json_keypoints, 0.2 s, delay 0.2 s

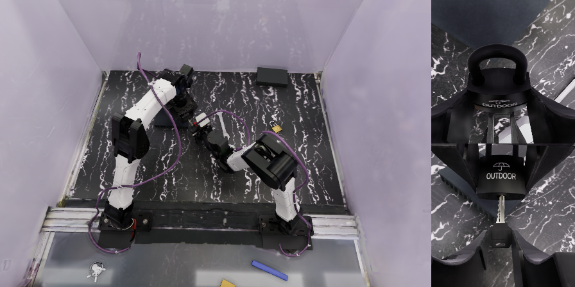R 375 58 86, 78 61 -13, 62 -78 6, 25. L 431 103 96, 23 11 -97, 61 -79 6, 55. Camera -130 -46 929, 46 1 -89, 2 -100 0
{"right": {"points": [281.1, -15.9, 101.4, 360.5, 75.3, 84.7, 388.6, 40.3, 87.6]}, "left": {"points": [402.6, 89.8, 212.4, 453.3, 73.1, 98.6, 407.7, 132.1, 94.1]}}

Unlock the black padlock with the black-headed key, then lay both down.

{"right": {"points": [285.2, -13.3, 102.6, 372.2, 68.3, 85.8, 384.7, 52.8, 87.1]}, "left": {"points": [402.6, 91.1, 211.8, 440.5, 91.0, 96.8, 420.5, 116.9, 94.8]}}
